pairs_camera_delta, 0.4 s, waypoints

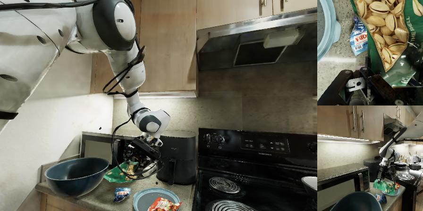R -149 325 672, -54 84 7, -84 -54 5, 61. Camera 424, 3 -100 7

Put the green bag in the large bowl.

position x=-181 y=-46 z=+43 rotation rx=-1.7 ry=+8.4 rz=-7.5 grip=-40
